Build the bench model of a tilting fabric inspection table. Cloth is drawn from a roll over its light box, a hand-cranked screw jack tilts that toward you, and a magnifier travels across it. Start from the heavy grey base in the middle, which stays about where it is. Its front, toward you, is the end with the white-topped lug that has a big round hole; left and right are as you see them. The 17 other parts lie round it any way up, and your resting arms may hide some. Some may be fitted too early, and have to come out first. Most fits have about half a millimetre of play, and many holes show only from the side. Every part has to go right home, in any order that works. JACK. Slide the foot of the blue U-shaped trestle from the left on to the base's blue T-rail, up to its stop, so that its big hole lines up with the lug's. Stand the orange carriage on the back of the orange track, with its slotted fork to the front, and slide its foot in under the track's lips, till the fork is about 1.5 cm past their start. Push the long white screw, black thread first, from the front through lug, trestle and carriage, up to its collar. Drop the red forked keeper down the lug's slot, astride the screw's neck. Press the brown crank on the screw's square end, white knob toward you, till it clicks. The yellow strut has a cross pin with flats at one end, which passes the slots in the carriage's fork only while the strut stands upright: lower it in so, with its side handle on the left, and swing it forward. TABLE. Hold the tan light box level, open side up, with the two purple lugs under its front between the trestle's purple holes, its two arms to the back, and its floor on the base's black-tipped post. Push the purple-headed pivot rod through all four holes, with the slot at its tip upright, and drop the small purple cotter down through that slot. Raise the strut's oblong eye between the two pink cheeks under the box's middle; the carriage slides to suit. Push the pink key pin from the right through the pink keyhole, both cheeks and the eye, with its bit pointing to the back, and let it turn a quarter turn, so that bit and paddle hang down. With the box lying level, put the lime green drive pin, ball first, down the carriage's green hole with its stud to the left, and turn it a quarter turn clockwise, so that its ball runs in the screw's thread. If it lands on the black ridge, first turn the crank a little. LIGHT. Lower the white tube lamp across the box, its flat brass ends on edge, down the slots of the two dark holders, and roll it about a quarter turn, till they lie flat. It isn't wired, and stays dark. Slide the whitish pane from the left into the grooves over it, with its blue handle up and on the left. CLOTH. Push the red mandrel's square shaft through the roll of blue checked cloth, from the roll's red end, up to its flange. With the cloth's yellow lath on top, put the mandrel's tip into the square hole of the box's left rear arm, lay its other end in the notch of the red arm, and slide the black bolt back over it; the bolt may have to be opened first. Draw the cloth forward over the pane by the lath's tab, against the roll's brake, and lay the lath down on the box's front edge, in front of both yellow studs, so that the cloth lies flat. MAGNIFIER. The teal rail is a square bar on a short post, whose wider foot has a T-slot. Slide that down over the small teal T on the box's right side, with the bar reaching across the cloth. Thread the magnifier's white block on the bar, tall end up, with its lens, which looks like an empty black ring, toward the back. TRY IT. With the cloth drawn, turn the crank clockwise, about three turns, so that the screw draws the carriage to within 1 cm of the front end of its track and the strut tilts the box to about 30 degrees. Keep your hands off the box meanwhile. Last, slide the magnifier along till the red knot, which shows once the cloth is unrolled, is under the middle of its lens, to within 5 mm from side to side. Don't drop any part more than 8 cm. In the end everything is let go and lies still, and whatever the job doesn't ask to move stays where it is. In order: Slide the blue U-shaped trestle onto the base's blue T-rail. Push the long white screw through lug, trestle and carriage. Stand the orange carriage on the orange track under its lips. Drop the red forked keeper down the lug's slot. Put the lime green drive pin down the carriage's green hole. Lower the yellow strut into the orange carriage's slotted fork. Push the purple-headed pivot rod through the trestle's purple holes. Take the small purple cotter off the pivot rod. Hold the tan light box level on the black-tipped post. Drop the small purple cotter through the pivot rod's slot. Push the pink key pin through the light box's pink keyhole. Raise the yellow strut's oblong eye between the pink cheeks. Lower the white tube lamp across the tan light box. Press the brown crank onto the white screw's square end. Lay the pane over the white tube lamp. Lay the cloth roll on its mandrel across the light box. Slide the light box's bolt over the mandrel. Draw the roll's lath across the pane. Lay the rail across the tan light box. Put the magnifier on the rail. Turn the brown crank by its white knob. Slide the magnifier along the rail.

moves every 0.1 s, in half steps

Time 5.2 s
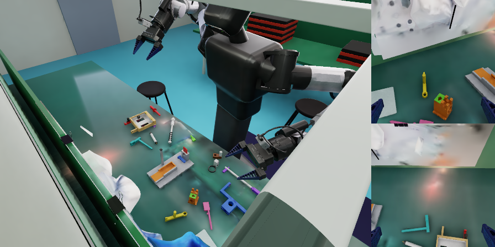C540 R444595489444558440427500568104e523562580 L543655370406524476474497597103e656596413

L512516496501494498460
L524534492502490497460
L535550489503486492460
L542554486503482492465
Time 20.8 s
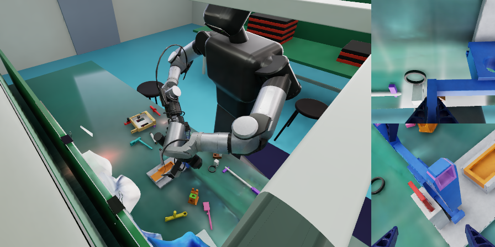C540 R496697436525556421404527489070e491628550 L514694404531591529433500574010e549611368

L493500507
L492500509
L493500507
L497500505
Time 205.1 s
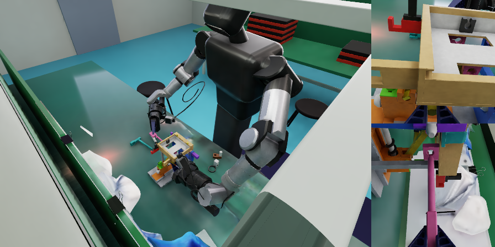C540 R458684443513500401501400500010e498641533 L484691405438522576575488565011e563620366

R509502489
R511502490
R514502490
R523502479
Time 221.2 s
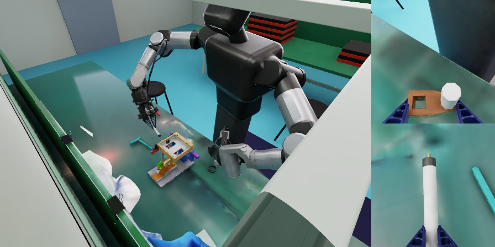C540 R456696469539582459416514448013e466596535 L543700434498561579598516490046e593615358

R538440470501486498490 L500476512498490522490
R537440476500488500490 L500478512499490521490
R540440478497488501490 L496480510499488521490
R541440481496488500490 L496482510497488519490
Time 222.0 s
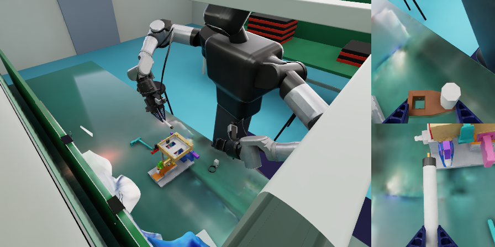C540 R472674460545582464424513436013e465582536 L540694436466558574589546505046e609609359

R535450456502488504490 L483492504500486519490
R534450453502488504490 L481492504502484520490
R520470472501492503490 L465494511501484524490
R504490490 L449498510499482528490
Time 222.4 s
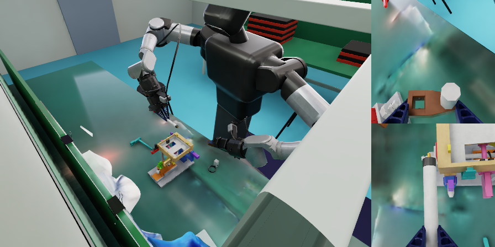C540 R478667453545583468428513432013e464579532 L533693438448551569578562513046e615614364

L439496518492488528490
L439496525487494525490
L458490525491502518490
L467490529487506517490
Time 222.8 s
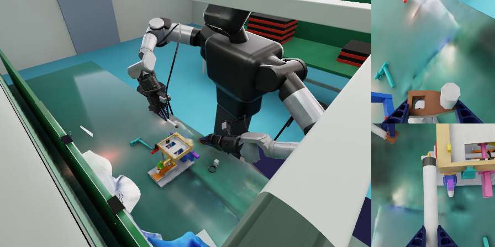C540 R478667453545583468428513432013e464579532 L522692442438547563566575510047e609620365

L457490534477508521490
L463490536472510522490
L472492537472510522490
L479498529473506521490
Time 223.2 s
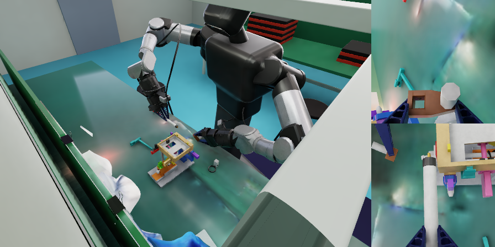C540 R477667453545583468428513432013e464579532 L514691448433548556552585490046e589621361

L481500523473502521490
L490508512474496519490
L494514506475492517490e521548534
L503530492474486514490e541554543
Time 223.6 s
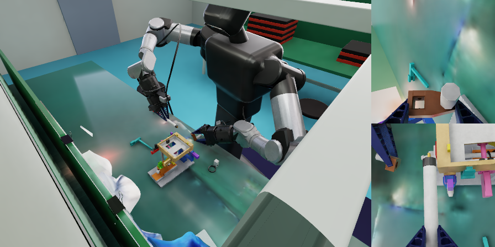C540 R477667453545583468428513432013e464579532 L511693449424548543540588473046e587629367

L505536482476480516490
L509542475477480514490
L512542474480482509490
L513534480485486505490
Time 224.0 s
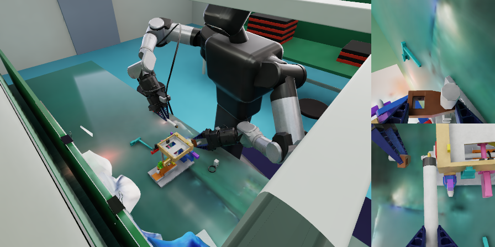C540 R477667453545583468428513432013e464579532 L512700444415546525535586464046e594637375

L506524483489490502490
L501518484493492500490e519512519
L496514483494494501490e517508513
L497510486494494501490
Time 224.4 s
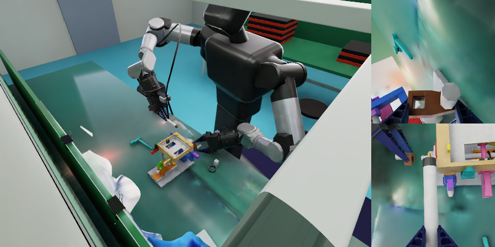C540 R477667453545583468428513432013e464579532 L512704441413546518536584460046e596639378

L498508489
L498506492497496501490
L498506492
L498506492497496501490
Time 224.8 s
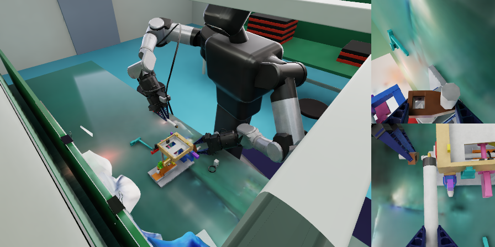C540 R477667453545583468428513432013e464579532 L511705439412546515537583459046e597640379

L499506490
L499504494
hold
hold
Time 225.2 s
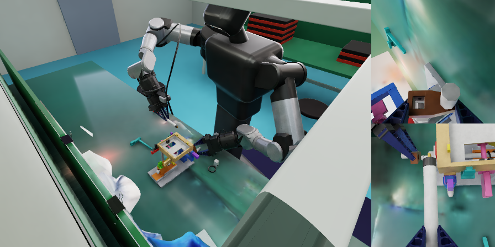C540 R477667453545583468428513432013e464579532 L511706438412546513537583459046e597640380

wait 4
L497500498499500502490
L492502495
L492502495
L492500495
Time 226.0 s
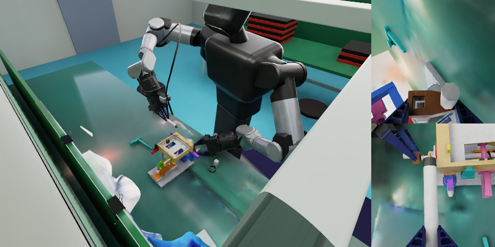C540 R477667453545583468428513432013e464579532 L510706437412545513537583458046e596641380

L492500495
L491500492498500499490
L492500490
L494498494
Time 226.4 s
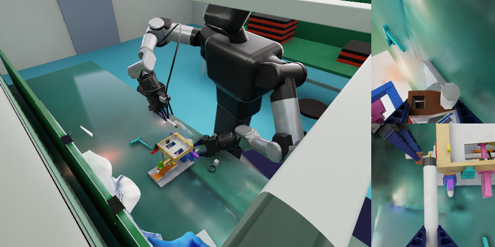C540 R477667453545583468428513432013e464579532 L509706436412546513537583458046e595640379

L498498496
L498500496
L497500498
L497500498
L498500496
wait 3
L498500496
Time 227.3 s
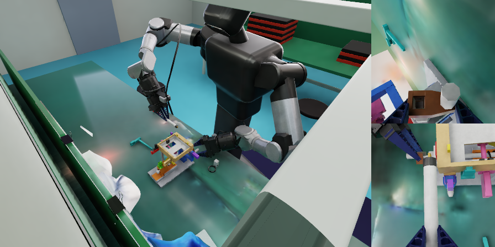C540 R477667453545583468428513432013e464579532 L509706436412546513537583458046e595640379

L493500493497500498490
L491500492
L493498493
L492498490498500499490
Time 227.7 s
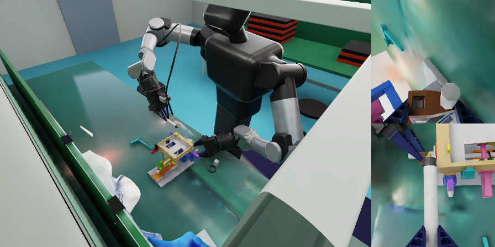C540 R477667453545583468428513432013e464579532 L508706435413547513538582456046e594640378

L489498488
L490498489
L494498491
hold
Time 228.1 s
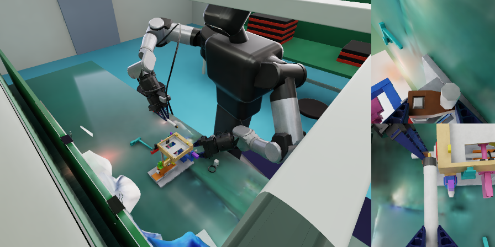C540 R477667453545583468428513432013e464579532 L506706434413547512538581456046e594639378

hold
L500500500498498499517
L500500500498498499517
L500500500500500500514
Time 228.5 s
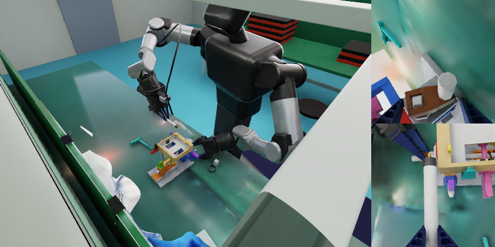C540 R477667453545583468428513432013e464579532 L506706433413548511539581456061e594639378

hold
hold
hold
hold
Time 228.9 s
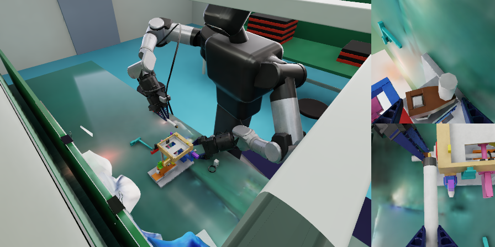C540 R477667453545583468428513432013e464580531 L506706433413548512538581455062e594639378

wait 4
R502496478497498493490 L514492500
R505492456496498488490 L530484498
R505494439499500490490 L541478488506496499500
R506496435502500494490 L541476481508492498500
